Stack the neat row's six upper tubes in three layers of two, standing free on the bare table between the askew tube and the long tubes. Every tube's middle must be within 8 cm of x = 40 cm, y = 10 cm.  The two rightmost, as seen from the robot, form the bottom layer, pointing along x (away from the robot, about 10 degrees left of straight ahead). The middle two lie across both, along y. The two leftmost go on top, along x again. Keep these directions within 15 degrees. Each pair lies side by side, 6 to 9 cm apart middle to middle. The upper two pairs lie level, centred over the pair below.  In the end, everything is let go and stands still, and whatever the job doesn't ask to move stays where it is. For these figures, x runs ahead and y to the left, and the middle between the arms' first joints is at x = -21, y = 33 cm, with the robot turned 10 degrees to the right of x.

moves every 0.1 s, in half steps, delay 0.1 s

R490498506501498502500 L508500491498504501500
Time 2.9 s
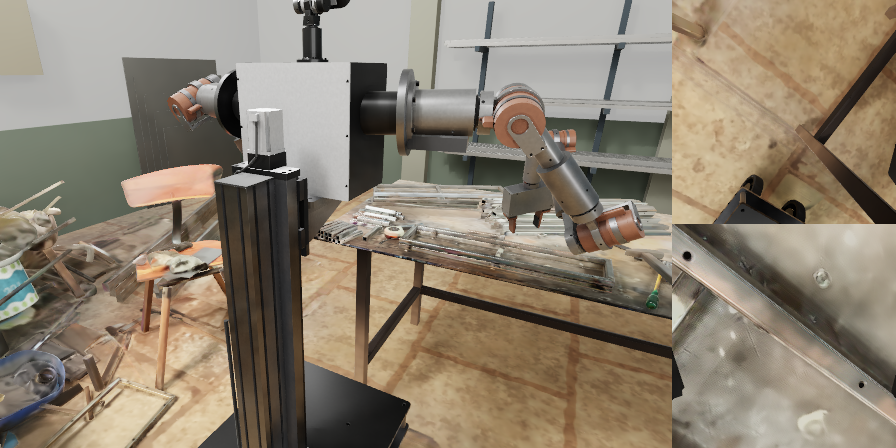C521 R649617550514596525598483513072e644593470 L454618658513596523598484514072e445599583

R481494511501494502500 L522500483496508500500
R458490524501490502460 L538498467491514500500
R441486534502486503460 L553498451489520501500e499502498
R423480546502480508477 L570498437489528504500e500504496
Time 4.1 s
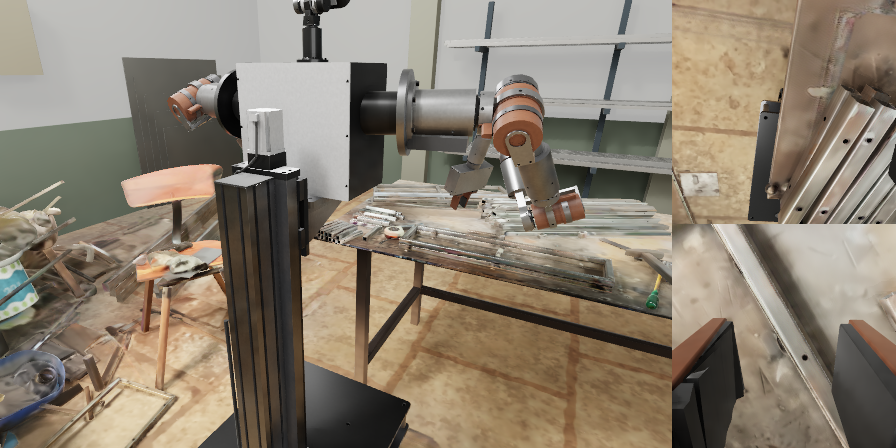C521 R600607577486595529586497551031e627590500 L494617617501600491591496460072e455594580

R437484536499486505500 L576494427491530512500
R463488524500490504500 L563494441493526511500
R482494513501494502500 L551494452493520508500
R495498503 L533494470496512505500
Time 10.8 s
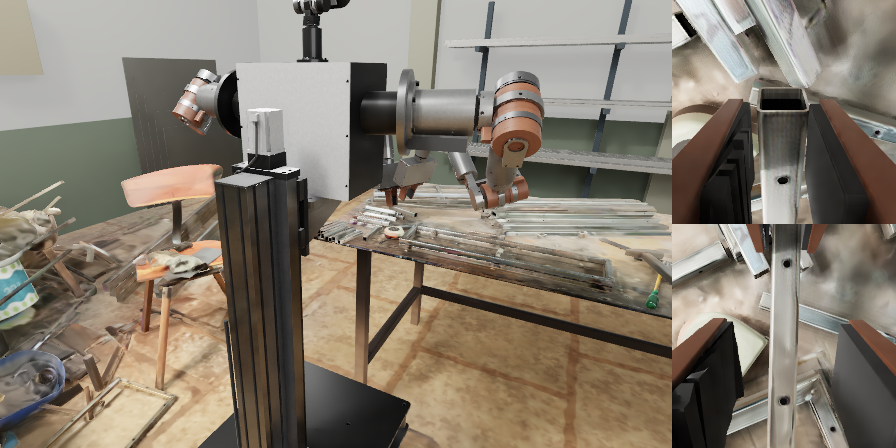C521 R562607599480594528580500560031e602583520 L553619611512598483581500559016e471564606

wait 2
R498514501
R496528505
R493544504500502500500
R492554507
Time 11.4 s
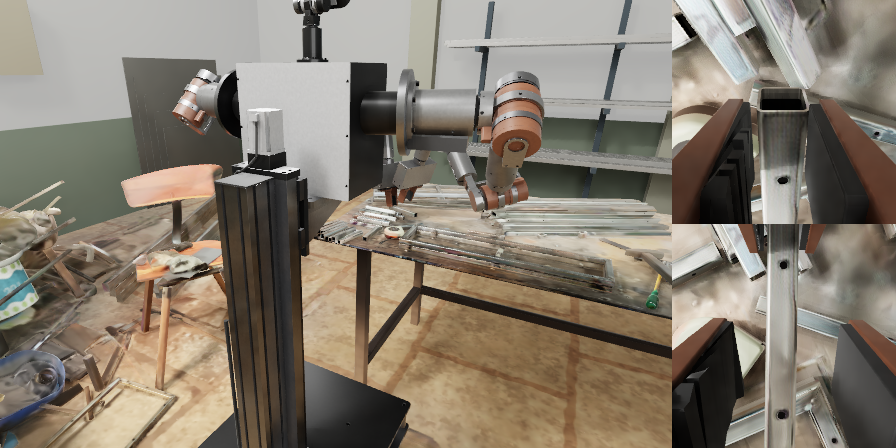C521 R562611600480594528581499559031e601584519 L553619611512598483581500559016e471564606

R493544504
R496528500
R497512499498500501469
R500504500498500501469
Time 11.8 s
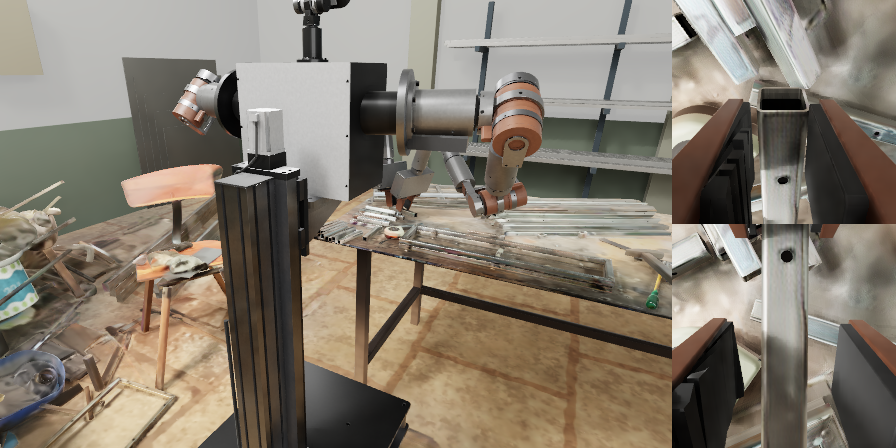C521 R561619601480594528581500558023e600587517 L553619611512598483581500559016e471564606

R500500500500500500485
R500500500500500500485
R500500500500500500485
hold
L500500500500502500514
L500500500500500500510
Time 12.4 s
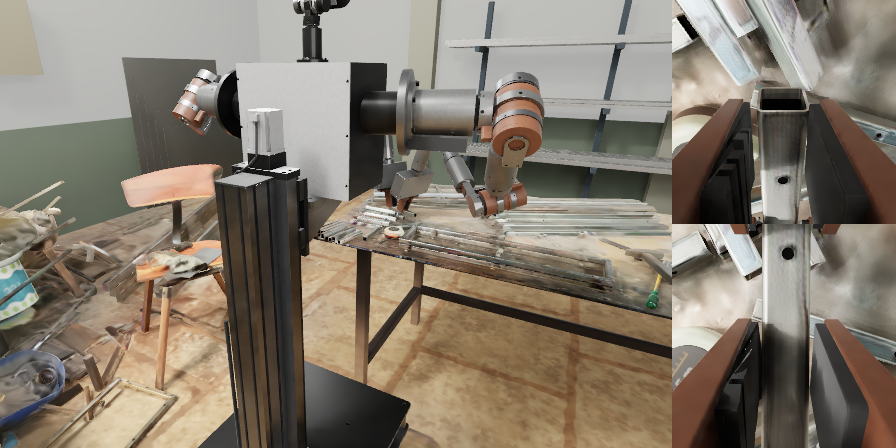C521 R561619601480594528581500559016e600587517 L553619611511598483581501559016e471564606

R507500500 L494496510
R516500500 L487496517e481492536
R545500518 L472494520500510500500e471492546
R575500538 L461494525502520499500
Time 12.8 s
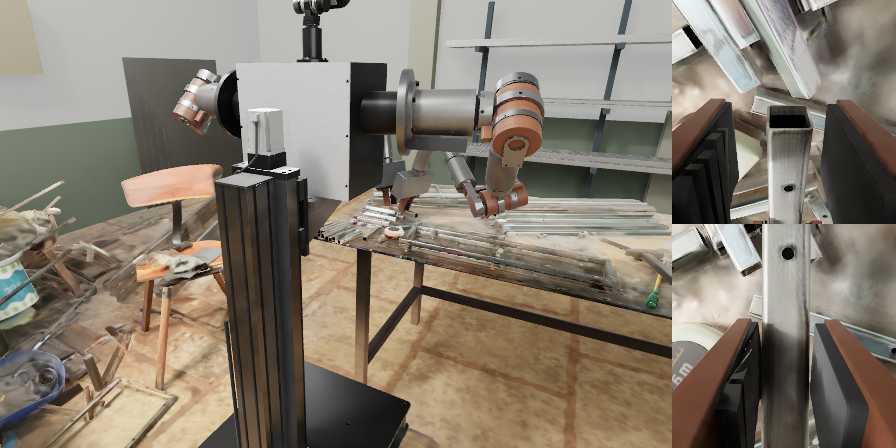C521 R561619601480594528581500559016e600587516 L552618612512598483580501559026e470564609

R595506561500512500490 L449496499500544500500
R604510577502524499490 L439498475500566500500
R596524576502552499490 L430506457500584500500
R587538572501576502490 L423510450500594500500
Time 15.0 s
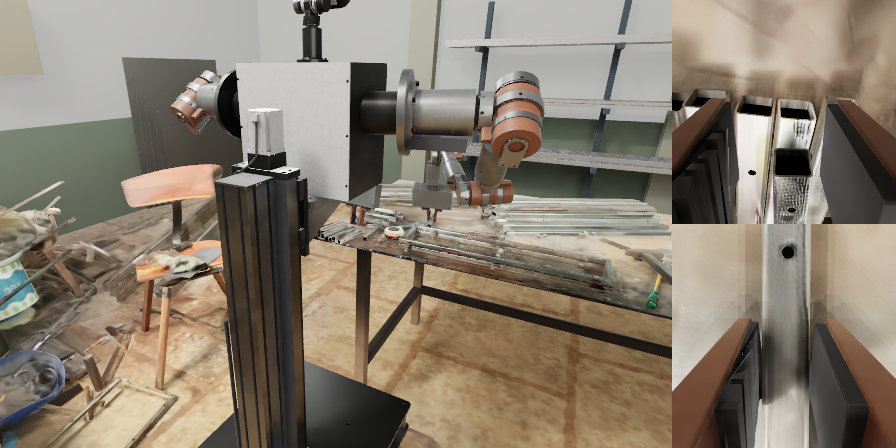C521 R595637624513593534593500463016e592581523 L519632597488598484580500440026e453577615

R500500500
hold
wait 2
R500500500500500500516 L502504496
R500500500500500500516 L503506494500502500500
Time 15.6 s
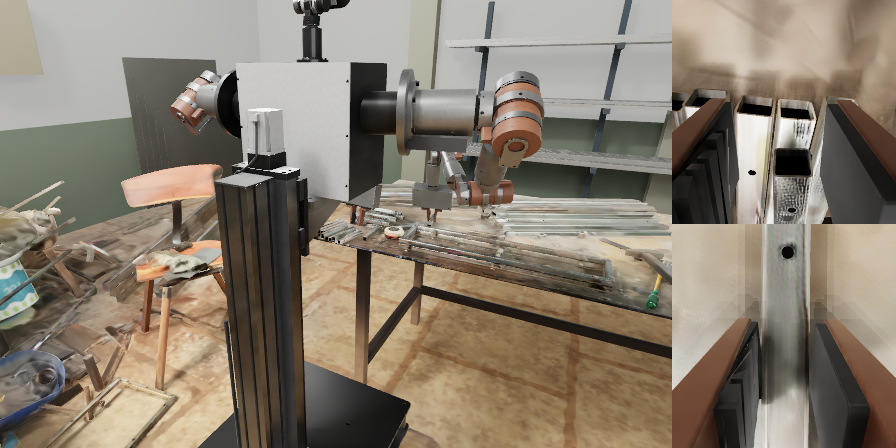C521 R595637624513593534593500463019e592581523 L520632597488598484580500440026e453577614

R500498500500500500508 L502506492
L501508490498504501500
R498468497 L494504485e496518481
R499438494 L486500480e491526480
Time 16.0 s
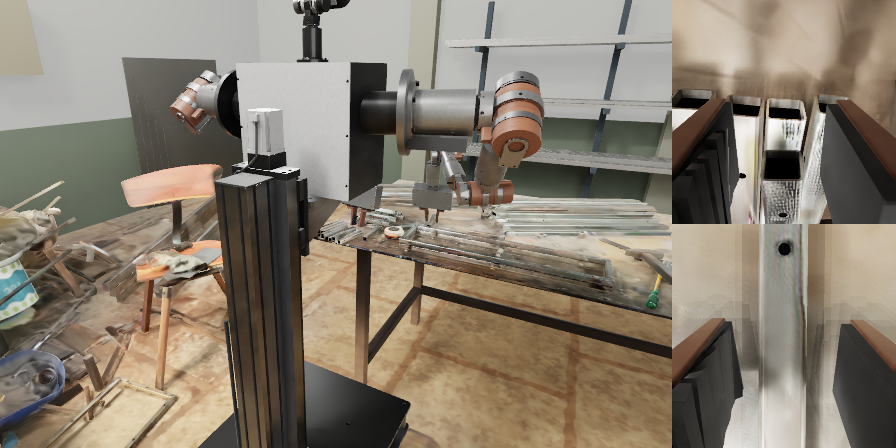C521 R594637623513593533593500463031e592581523 L520633596487598484579500438026e454578613

R498414497 L483502475
R496402493 L481502474
R498418497e518478515 L484500479
R499440498e519480512 L488500486
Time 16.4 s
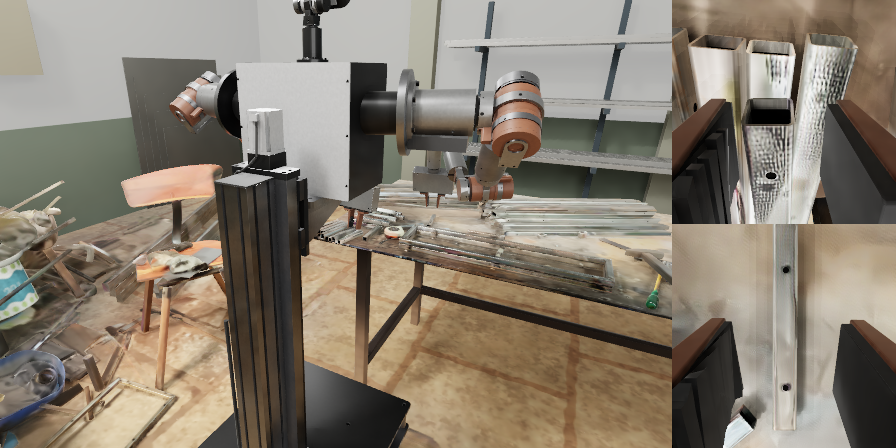C521 R593622622513594533593500463031e593579525 L517633591488598483578499438026e452582610

R502468499 L494502494500498500474e495514487
R501490502 L499502498500498500474e499512487
L501500497500500500485
L500500500500500500485
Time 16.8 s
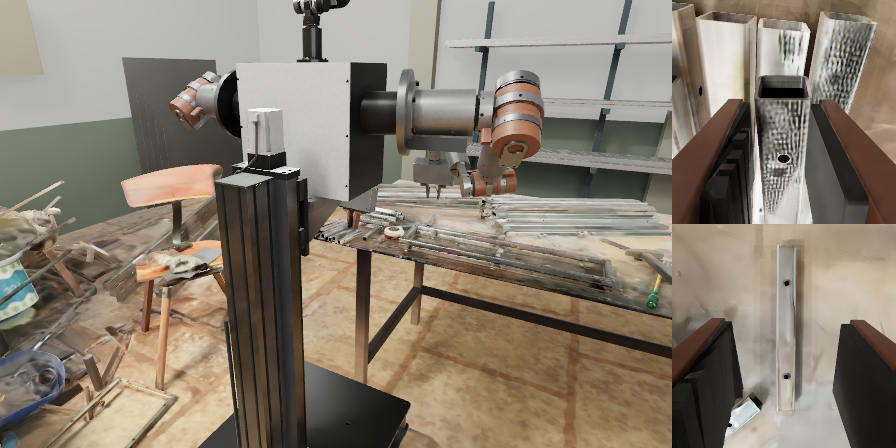C521 R593613622513593534593500463031e595576527 L515633590488598483579500439016e451584609

L500500500500500500485
hold
R500494500500484500500 L500484500
R500490500500466500500 L501468502
R499482498500440500500 L511450507500494500490
R498478497498420501500 L520436514500486500490
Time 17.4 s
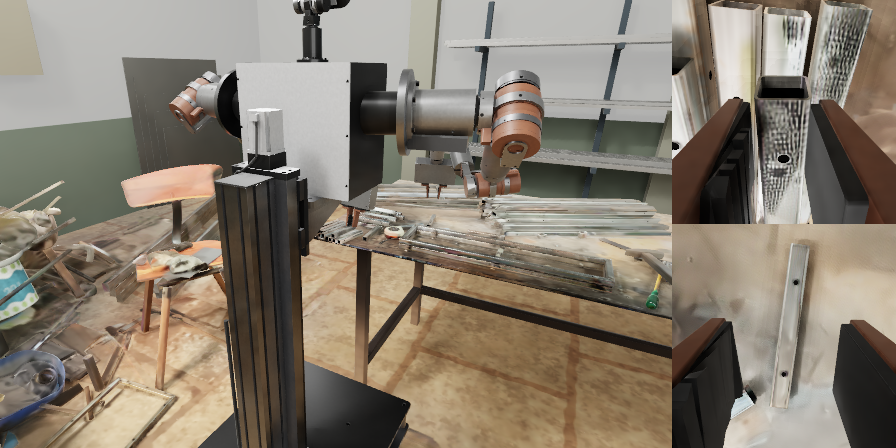C521 R593613622508593535597501475031e598576527 L515631590487598483579500439016e452584609

R481476483499416498500 L545442527501460497490
R460478470499414498500 L567456537501438497490
R440488456500430500500 L584476546500420500490
R425492446500446500500 L597492553500408500490
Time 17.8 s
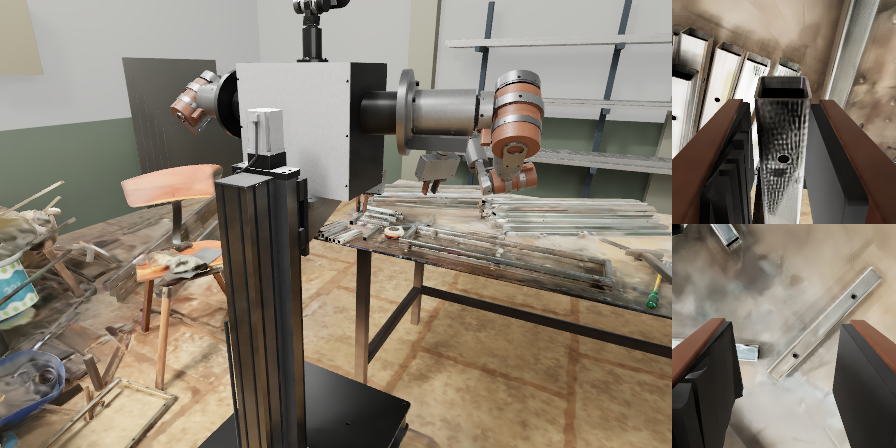C521 R586608617485594532590500543031e608575526 L526619596494598480596500472016e459577609

R421500439499470498500 L597496553500406500490e537458497
R420500440500494500500 L594496552500408500490e538452502
R423504445 L577496546500426500490
R434504453 L564496535500440500490
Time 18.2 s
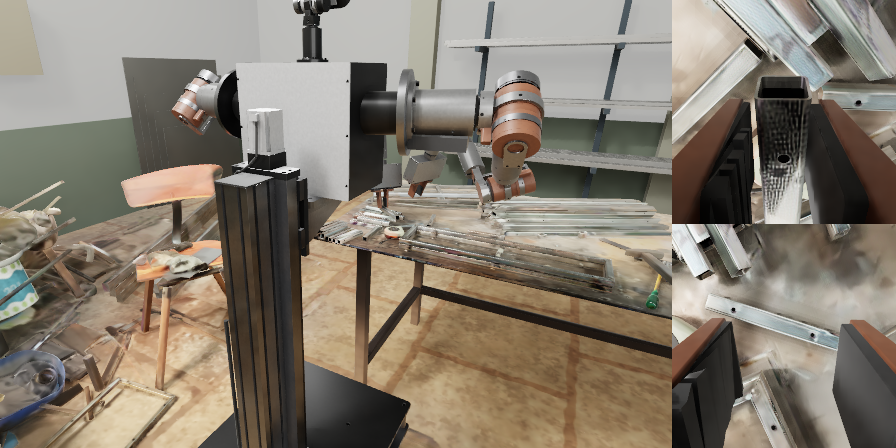C521 R570607605480594528581500559031e606579522 L546619608508598481592500540016e467569607

R458502471 L536498519500466500490
R478500485 L515496505500490500490e499482519
R492500493 L504500502e494488522
L497500506
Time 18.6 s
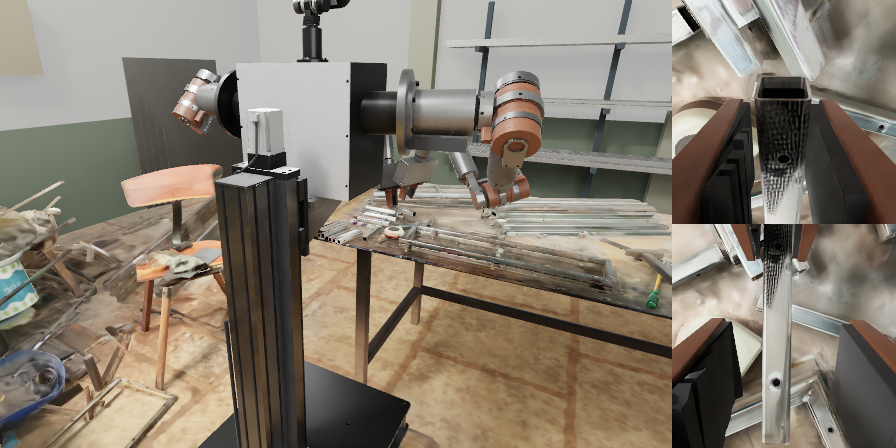C521 R563607599480594528581500559031e602583520 L553618610512598483581500558016e471564607

hold
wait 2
R498514501
R498528504
R496544505
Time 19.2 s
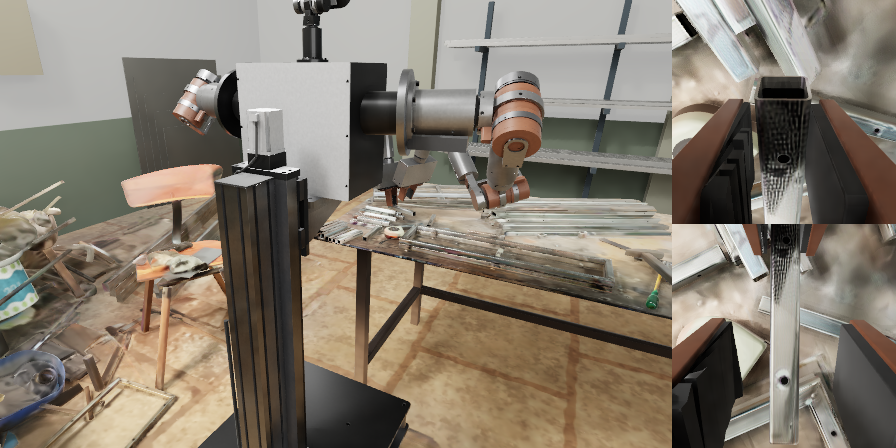C521 R562609599480594529581500559031e602583519 L553618611512598483581500558016e470563608

R494554506
R494544501
R497528499
R498512501498500501468
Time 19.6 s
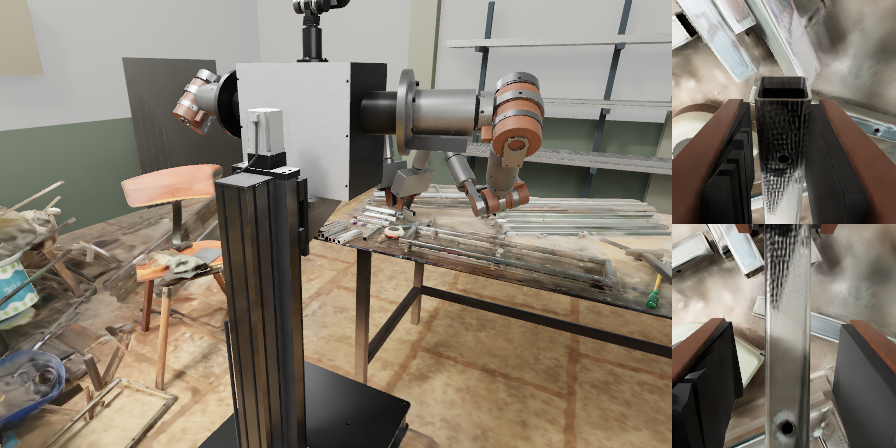C521 R561617600480594528581500559031e601586517 L553618611512598483581500558016e470563608

R498502501498500501468
R498498501500500500485
R500500500500500500485
R500500500500500500485
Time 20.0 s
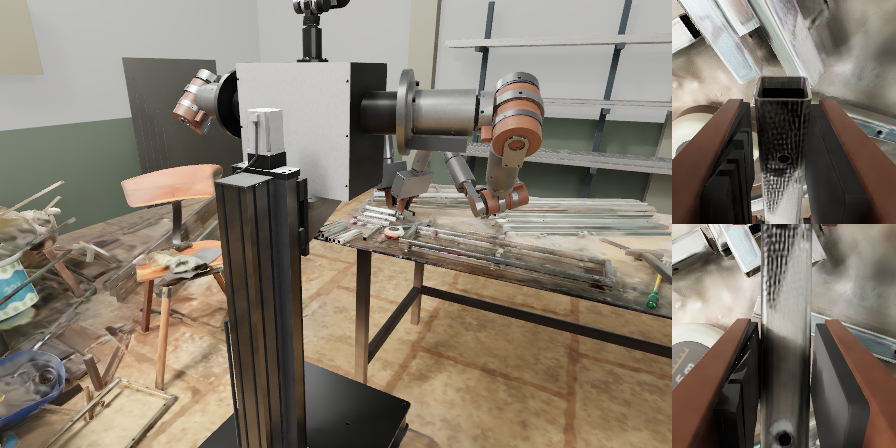C521 R561619600480594528581500559016e601587516 L553618611512598483581501559016e470563608

hold
L500500500500500500514
L500500500500500500510
R508500498 L493498508
R516500496 L488496519e481492531
R546500504 L474494524500508500500e472492544
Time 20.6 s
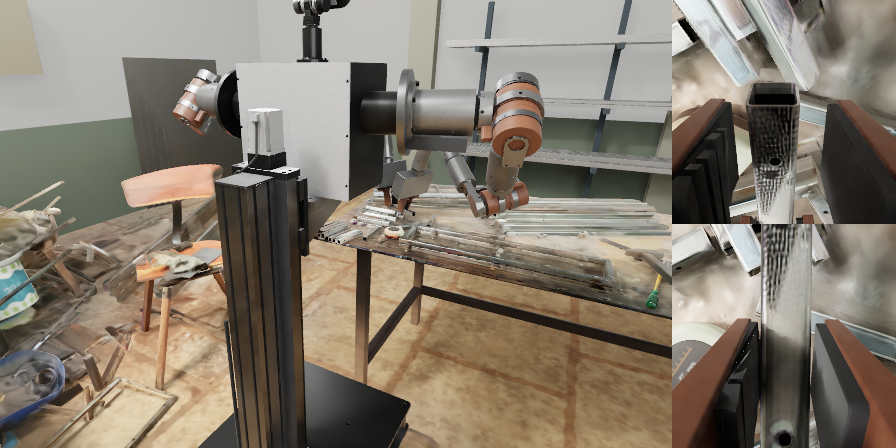C521 R561619600479594528581500559016e602586516 L552618612512598483581500559026e469563609

R576500512 L462492531502516499500
R602500529500512500490 L448496514500540500500
R614500543500522500490 L439498498500562500500
R623504550502552499490 L428500486500580500500
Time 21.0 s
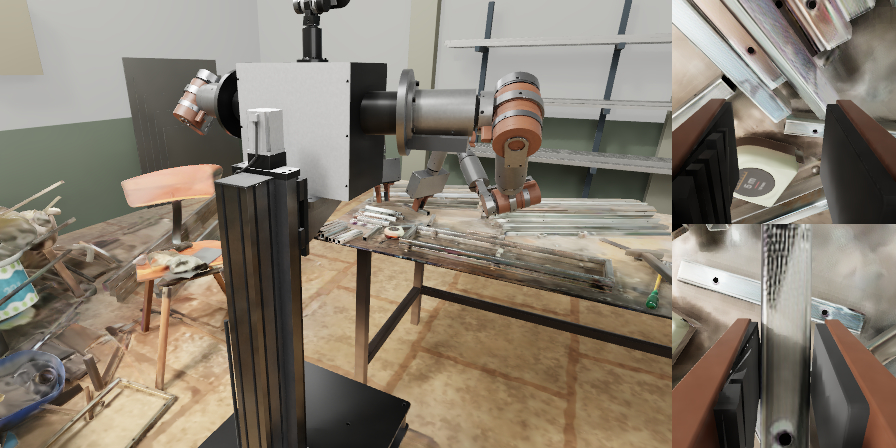C521 R578619604480594528584501555016e609585516 L544616615508598481593499538026e463563617

R624506551502576499490 L418502482500592500500
R608524544502586499490 L416516481502594499500
R598540538502592499490 L416528481502594499500
R562552524503576501490 L424544484501580502500
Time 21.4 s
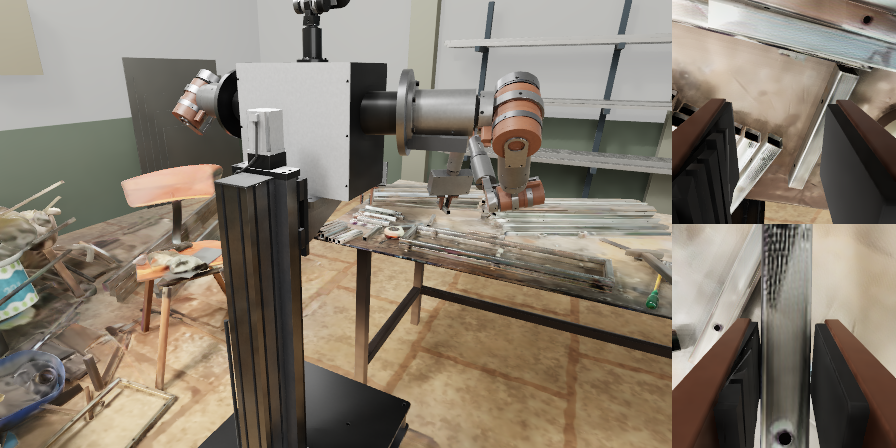C521 R604622615501593536600499500016e610584517 L527618611495598480595499470026e456566622

R536558514502562499490 L437556486501568502500e468542493
R512554505498532501490 L458556492501544502500e479546480
R500546500498508501490 L480550493498522501500
R500530500 L491530496498508501500
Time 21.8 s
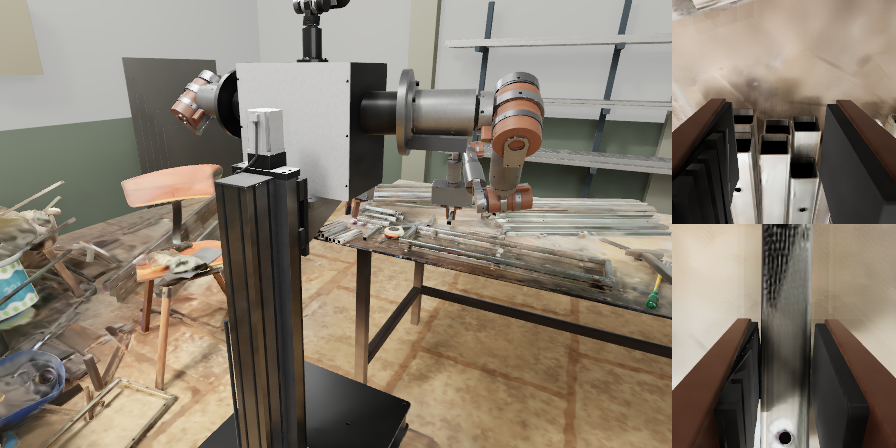C521 R611633617513593534593500464016e604585518 L515628609486598485575500434026e450572622

R499516498 L497512499
R500506500 Le502514487
Le502512487
hold
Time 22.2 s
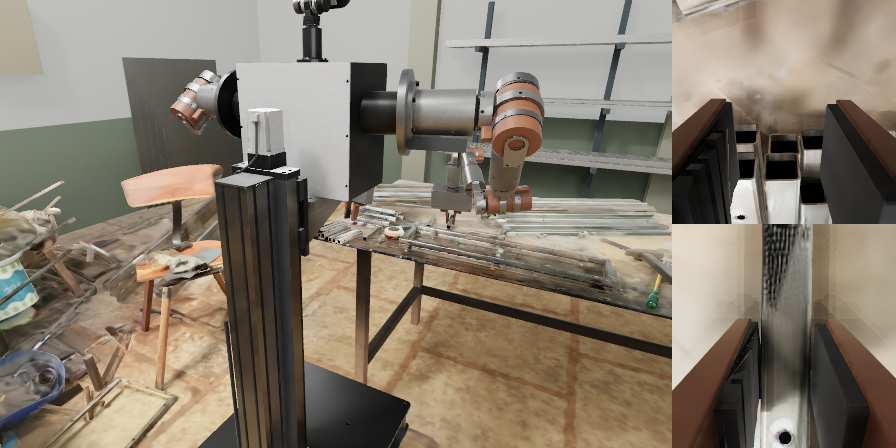C521 R611637617513593533593500464016e603586517 L515632609486598485573500431026e449575621

hold
hold
R500500500500500500516 L496502498
R500500500500500500516 L493506492
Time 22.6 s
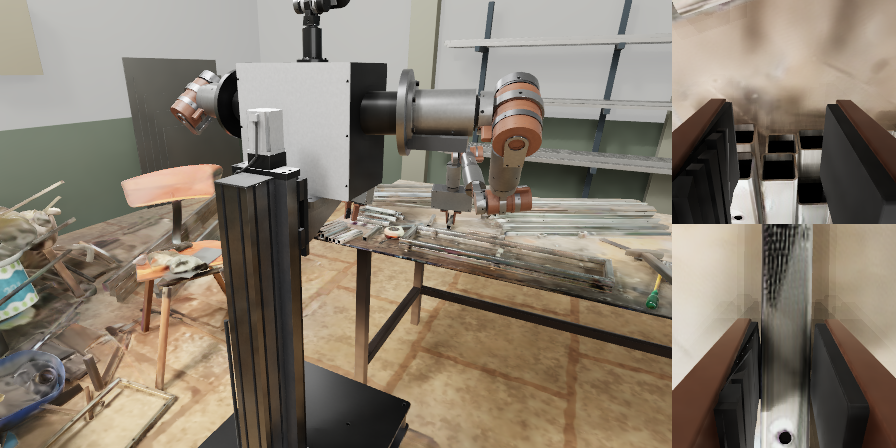C521 R611637617513593533593500464019e603586517 L515632609486598485573500431026e449576620

R500498500500500500508 L487506485
L479508480
R498468497 L475506477e484534477
R498440492 L477502476e487536473
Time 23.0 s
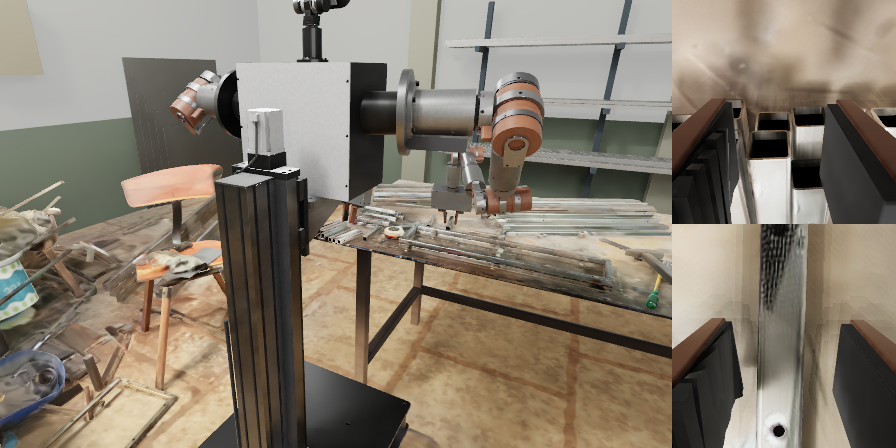C521 R611636617513594533593499464031e603585518 L512633605486598485572499431026e447579619

R499416494 L483502478
R496406493 L487502485
R499420498 L493502492500502500474
R499440498 L499502498500502500474
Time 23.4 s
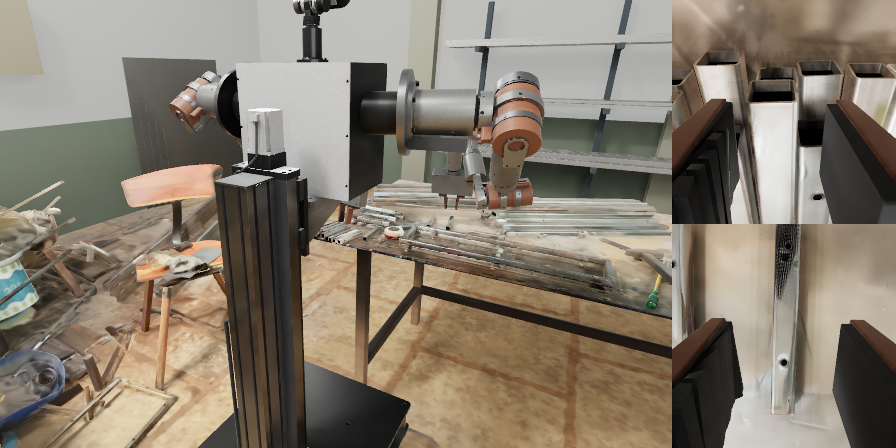C521 R609619615513594533593500464031e604583520 L508632602487598485572499431020e444583616

R499470498 L500500500500500500485
R500492500 L498498501500500500485e501506490
L498500501500500500485e501508490
hold
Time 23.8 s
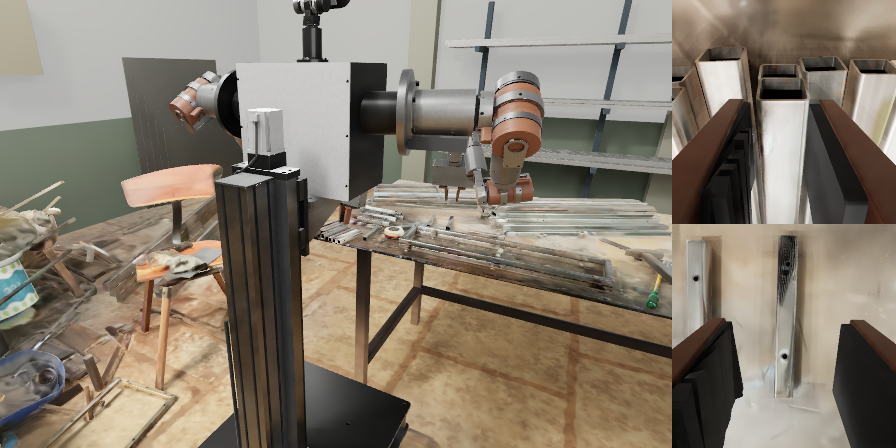C521 R609613615513593534593500464031e605581522 L508632602487598485572499431015e444584615

hold
hold
R500494500500482500500 L503486501
R498490501500466500500 L504470502
R499484498500442500500 L509452504500494500490
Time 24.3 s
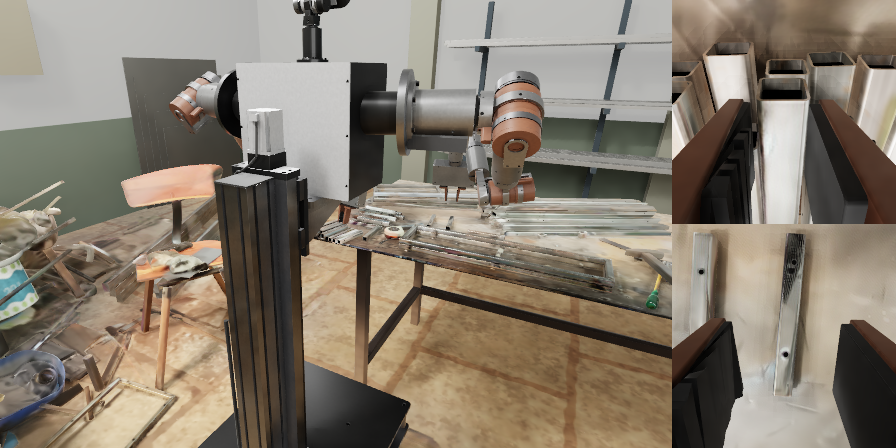C521 R609613615510593534596500472031e607580521 L507631602486598485572500431015e445583615

R495478499500420500500 L518436508502488499490
R472476488500414500500 L548444512502464499490
R447478480497412499500 L573458516500440500490
R420486472499430498500 L594478515499422498490
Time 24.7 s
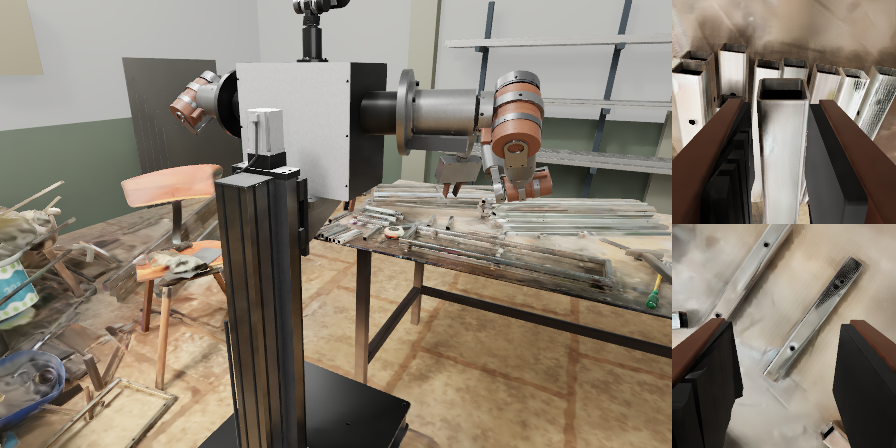C521 R606609614492593535597500523031e616578520 L512621603487598484581501442015e450579615

R401492467500448500500 L605492518499410498490
R390498461500472500500 L608498519500406500490
R381500462500492500500 L609496518500406500490
R387502463 L598496515500416500490e545456486
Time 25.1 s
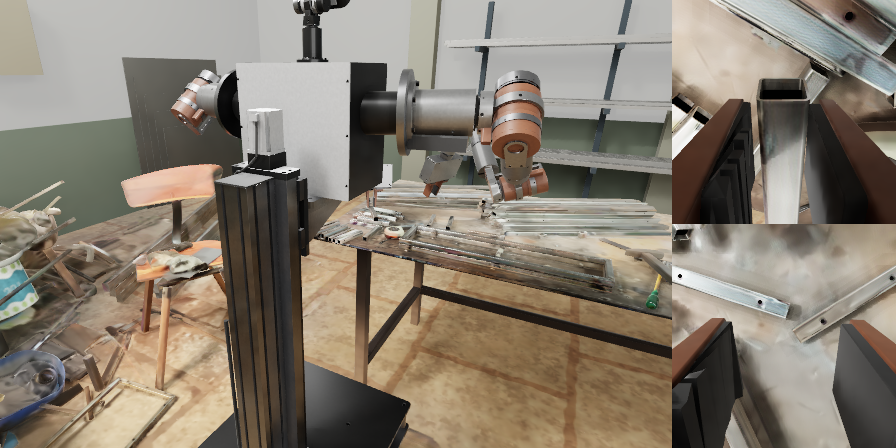C521 R583607606480594528581500559031e613578521 L537619609502598480599500514015e463573608

R397502464 L586496513500426500490e538456494
R425500474 L555498512500452500490
R448500481 L532496504499474498490
R473500493 L513498502500488500490
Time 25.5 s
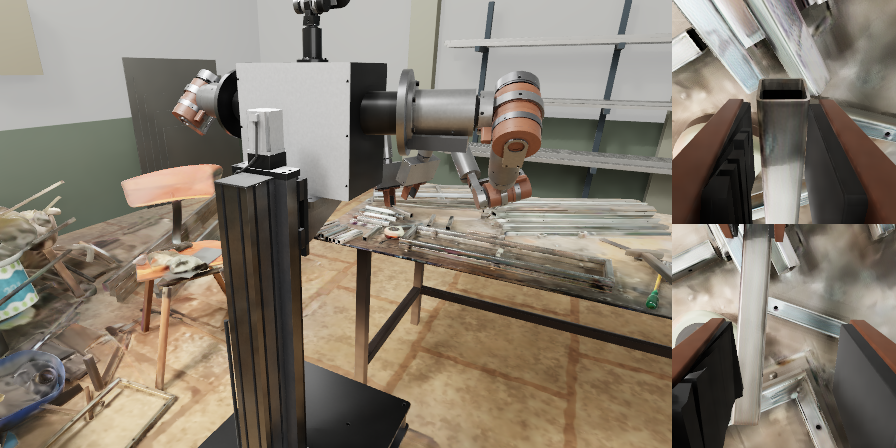C521 R565607600479594528580500560031e604582520 L551619611511598483584500555015e470566606

R494502497 Le499492510
Le495494512
hold
hold
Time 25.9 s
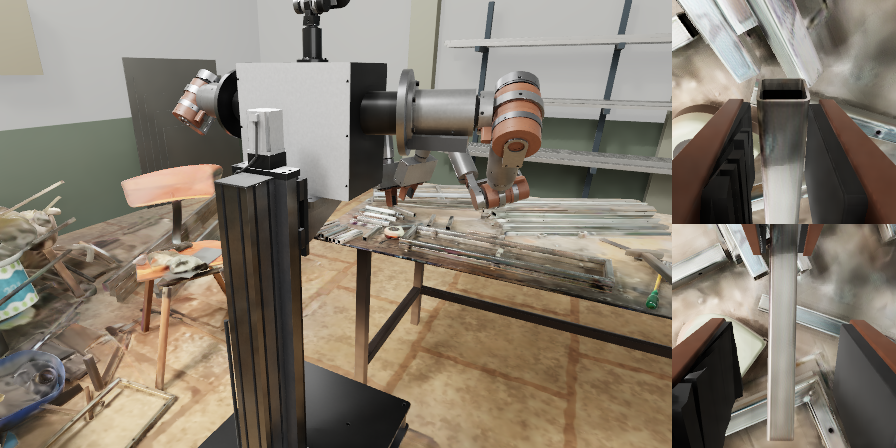C521 R563607599479594528580500560031e602583520 L553619611512598483581500559015e471564606

hold
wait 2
R499514503
R496528505
R495546503
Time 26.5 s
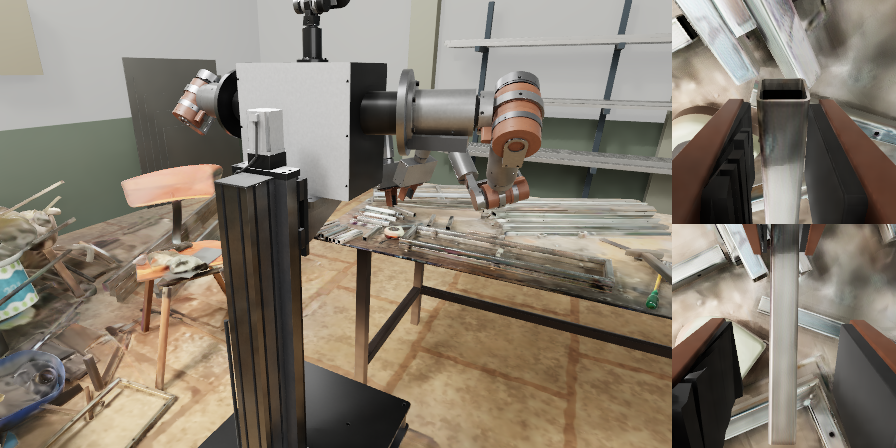C521 R562608599479594529580500560031e602583520 L553619611512598484581500559015e471564606

R493556504
R494544501
R497526499497502499500
R498512501499502498468
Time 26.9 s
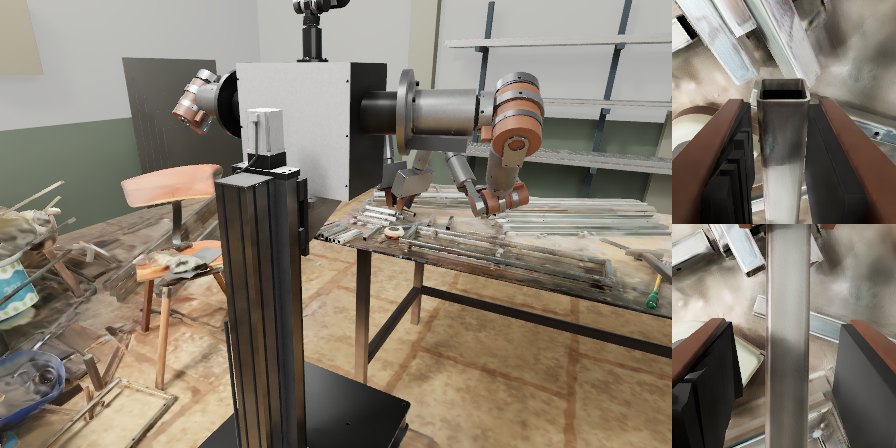C521 R561618600479594528580500559031e601586517 L553619611512598484581500559015e471564606

R498504501500500500468
R500500500500500500485
R500500500500500500485
R500500500500500500485
hold
L500500500500500500514
L500500500500500500513
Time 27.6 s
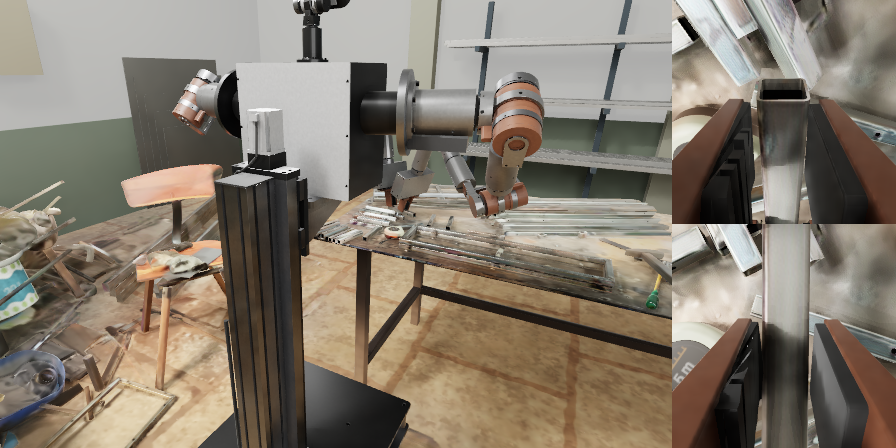C521 R561619600480594528581499559016e601587516 L553619611511598484581500559018e471564607

R506500499 L493498508500502500506
R514500497 L488496519e483490535
R540500509 L474494524500508500500e471492546
R564502523 L461492529503516501500
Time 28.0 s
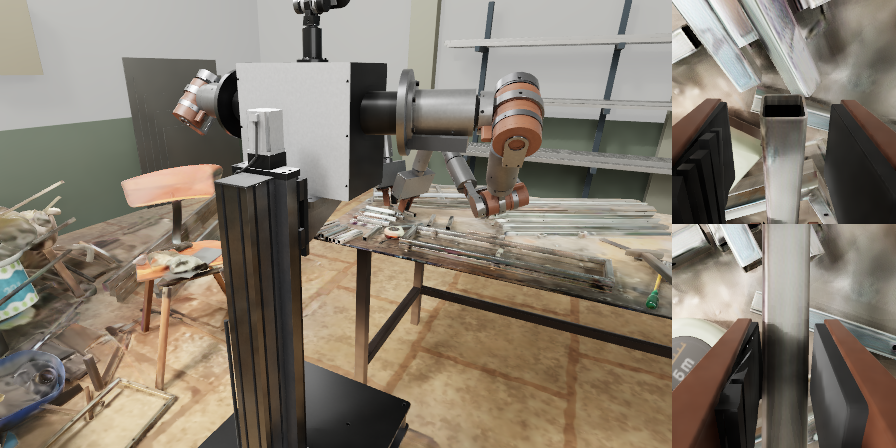C521 R563619600480594528580500559016e602586517 L551618613512598483582500558028e469564610

R586500545502494499490 L446496506502542499500
R597498562502488499490 L434500485500564500500
R606496573504474495490 L420504472498580501500
R607496579508460493490 L413502464500592500500
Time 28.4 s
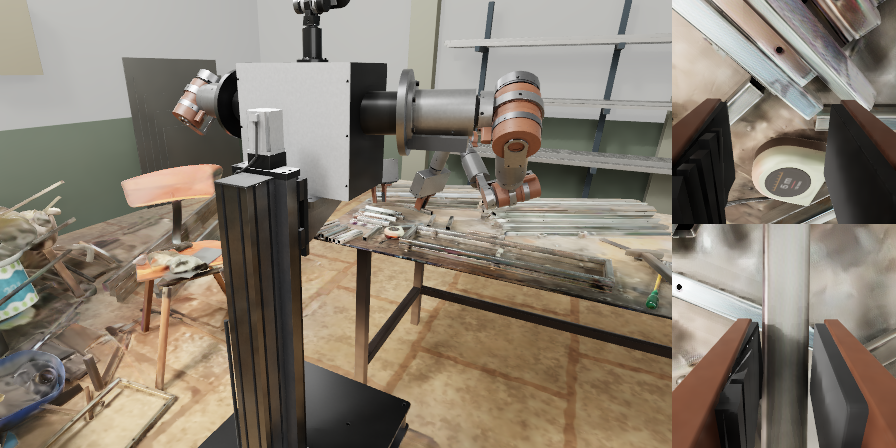C521 R578620608479594527577499564016e609582519 L542616614507598481595499531028e463565616

R603506575509452495490 L412516463500596500500
R597512569510450494490 L412532463500594500500
R577524555510458497490 L422548468501580502500
R557530543506468499490 L434558473501566502500
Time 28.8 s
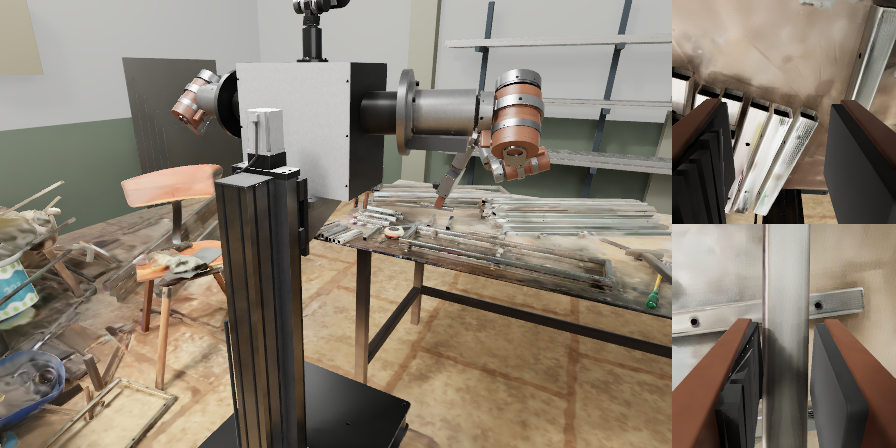C521 R602623625473593525546490588016e616563530 L521621605492598482589499455028e453570621

R529534523503484501490 L458556483500542500500e476546479
R508528509 L477548492500518500500e487546468
R499528503 L493528492498506501500
R497522499 L498510497
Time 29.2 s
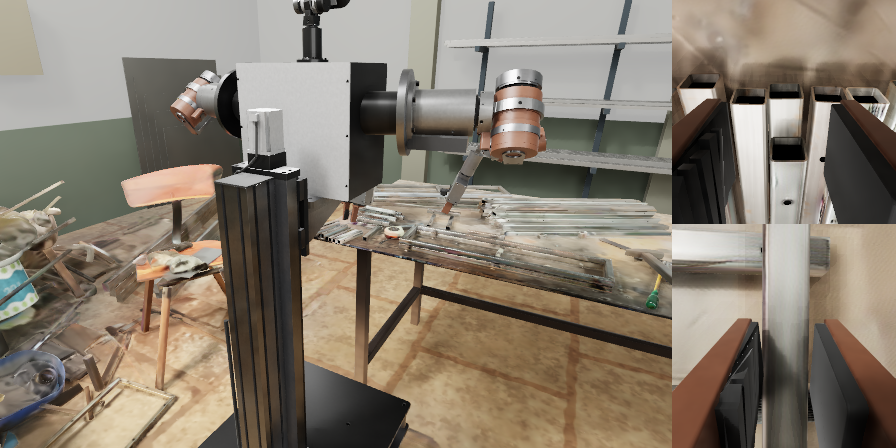C521 R608631629471593524537488592016e615551537 L513631602486598485574500433028e448578618

R498512501
Le503514485
Le503512485
L501502497
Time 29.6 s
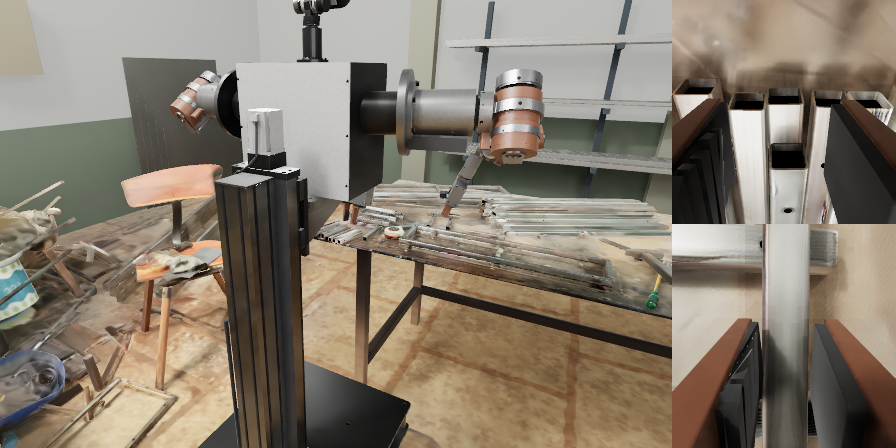C521 R608633630471593524537488592016e614549538 L513632602486598485574500433028e449579617

hold
hold
hold
hold
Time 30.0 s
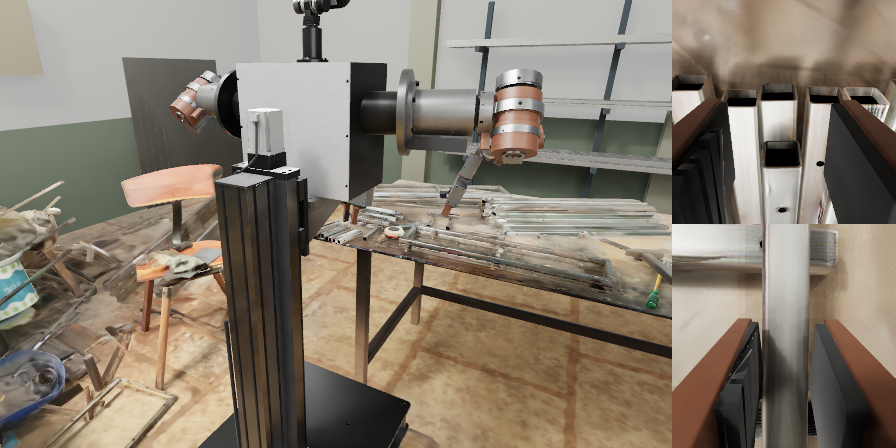C521 R608633630471593524537488592016e614549538 L513632601486598485574500433028e449580616

hold
R500500500500498500516 L499504498
R502500499500498500516 L499506498
R500498500500500500508 L492508491
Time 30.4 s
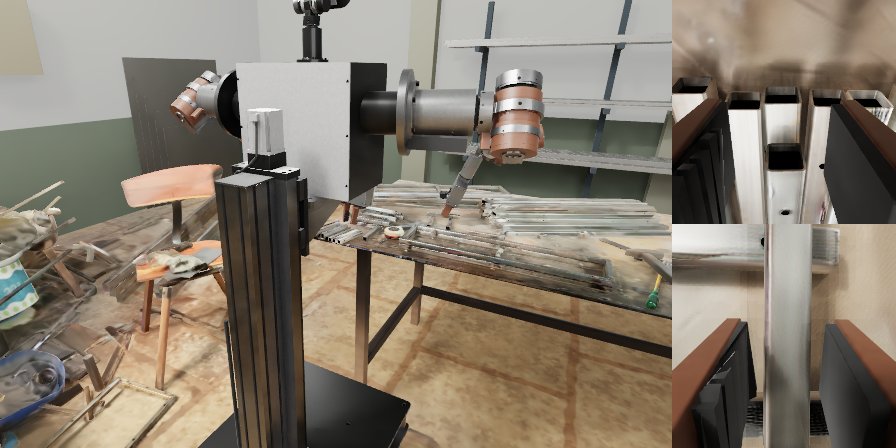C521 R608633630471593524536488592022e614548538 L513632602486598485574500433028e448580616

R501498502 L486508483
R503476498 L481504479e490526478
R505450497 L479502475e491528475
R510436497 L484502479
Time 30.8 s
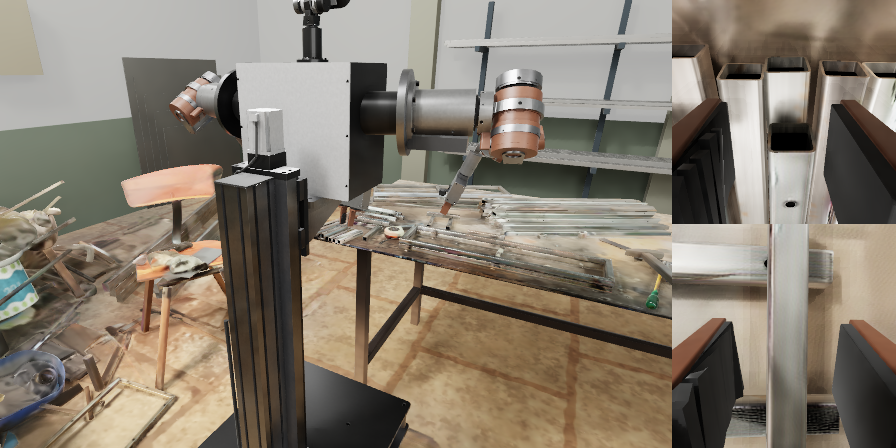C521 R607629630470592524536488593031e615550537 L510633598486598485574500433028e446583614

R512426498 L488502486
R512438500 L494500494500500500472
R509452500 L497500499501500502472
R504476500 L500500500500500500485
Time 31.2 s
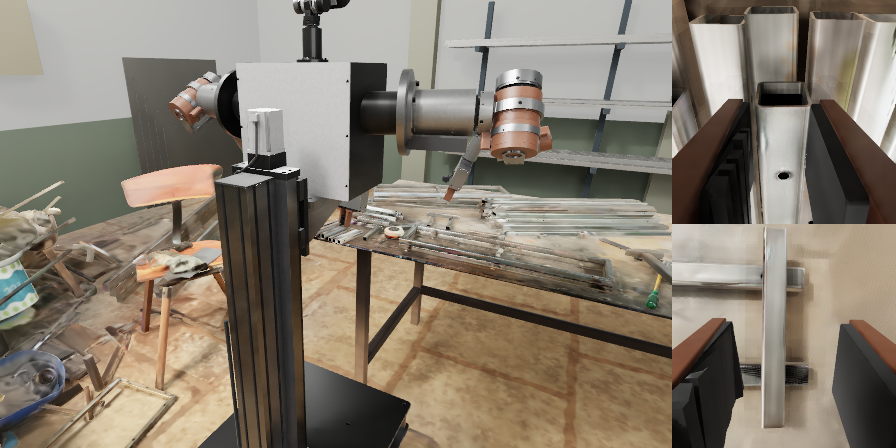C521 R609617629470592524536488593031e619551535 L508633595487598485574499432016e445586612

R504494502 L500500500500500500485e501506490
L500500500500500500485e502506492
hold
hold
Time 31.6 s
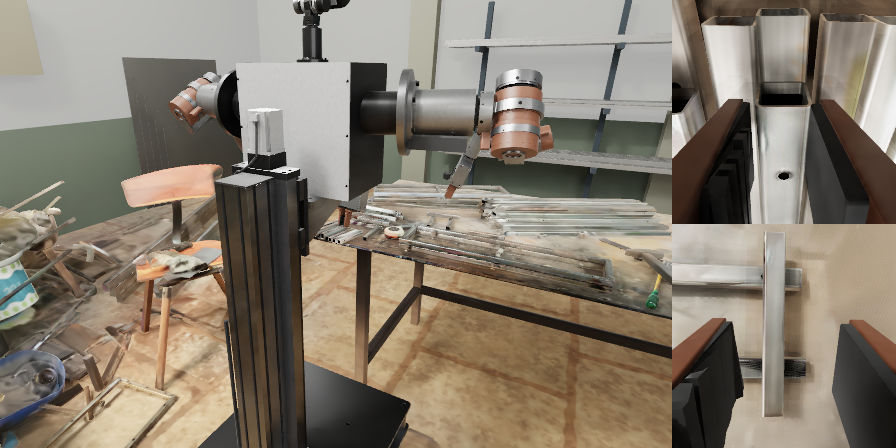C521 R609614629470592524536488593031e619551535 L508633596486598485574500433016e445586611

hold
hold
R499494498496516500500 L501484502
R498490497494534501500 L502470503
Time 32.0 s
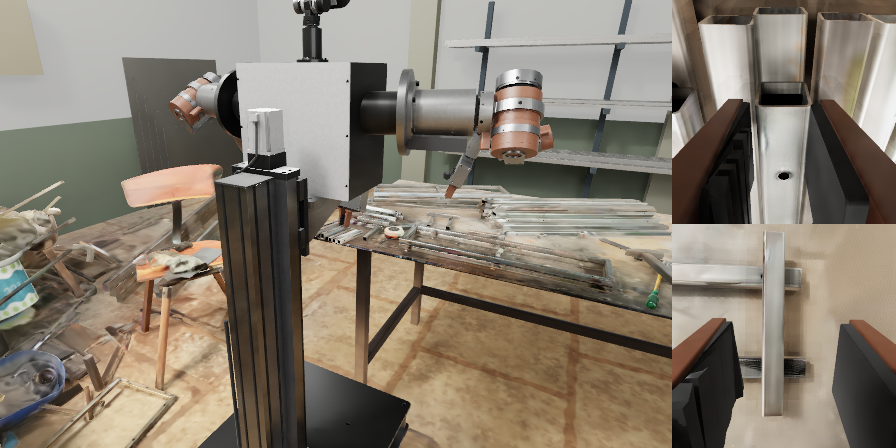C521 R609613629471593524539489592031e619552535 L508633596486598485574500432016e446586611

R479484487490552503500 L512452505500494500490
R462482473488566507500 L519436510500488500490
R438482460491554505500 L549442518500462500490
R419486447493540504500 L574456525500440500490
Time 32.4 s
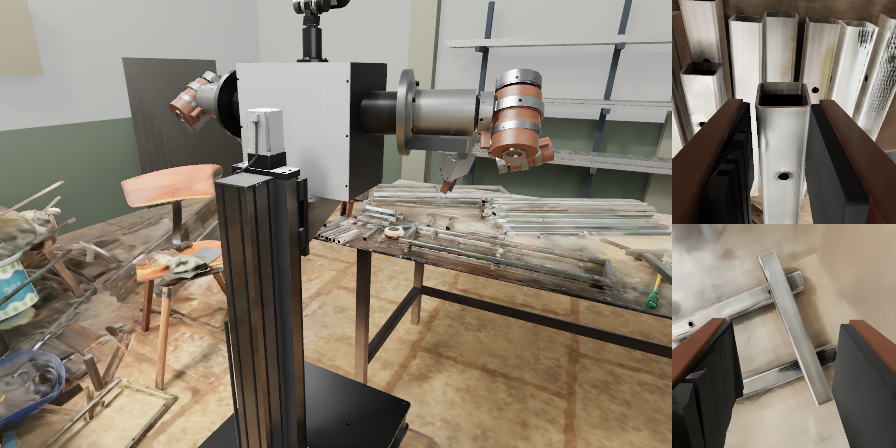C521 R604609625478594528572497569031e619561531 L511623597487598484580501440016e450582612

R404492440498520504500 L593478530499422498490e547462494
R396498435 L605492535501408497490e547462489
R395504433 L607496538500406500490
R396504435 L610496536500406500490
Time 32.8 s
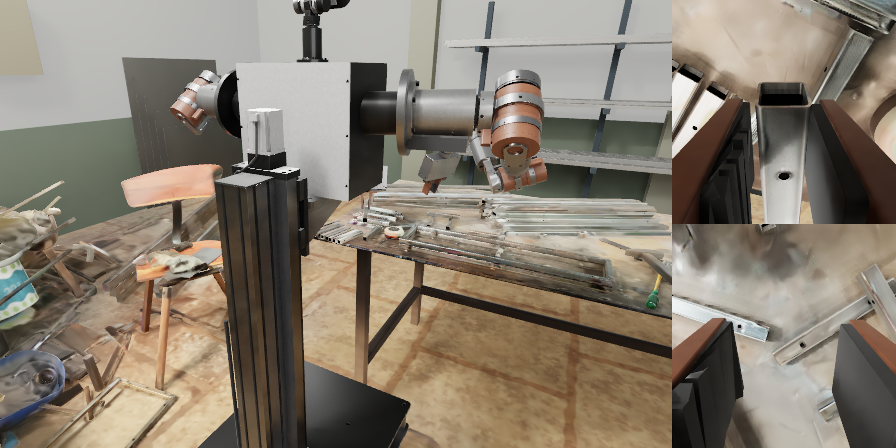C521 R584607612480594528581499559031e613573525 L531619605499598480600500498016e460575609

R407504442 L596498531500418500490
R418504450 L583498524500430500490
R445502465 L555498515500454500490e523460508
R464500477 L529496506500478500490e507470521
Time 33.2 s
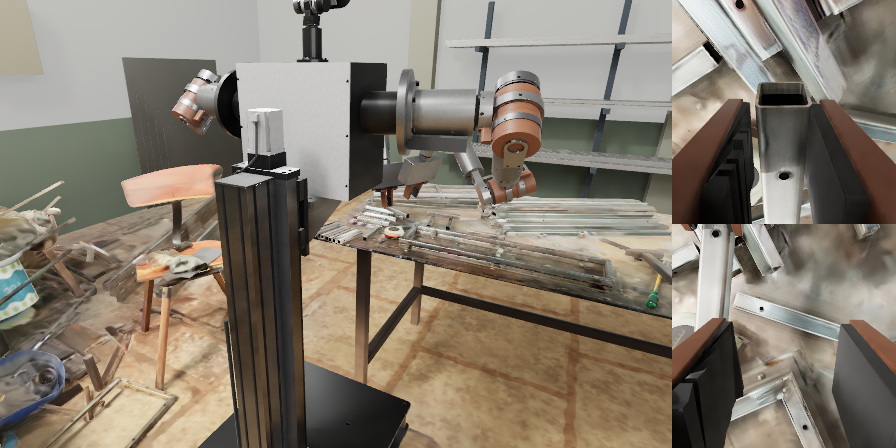C521 R566607601480594528581499559031e606580521 L551619610511598482585500553016e470567605

R482500489 L508498509501492502490
R495502499 L502498503
hold
hold
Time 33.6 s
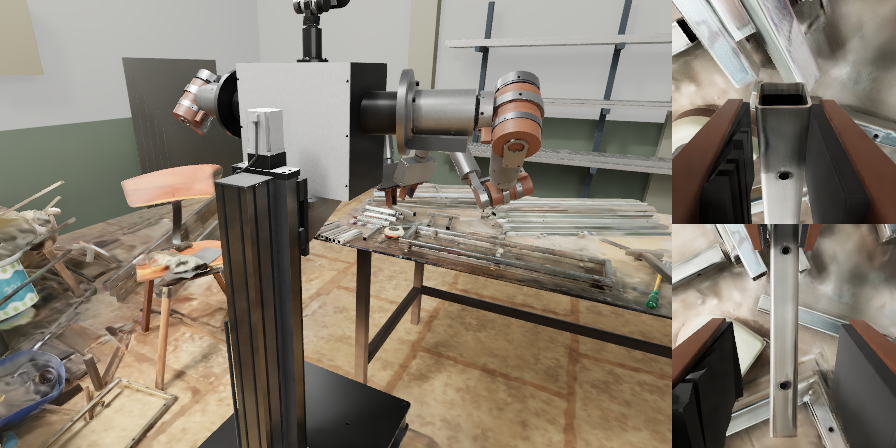C521 R563607599480594528581499559031e605582520 L553619612511598483581501559016e471564607

hold
R498514501
R497528502
R495544503497502499500
R494556506
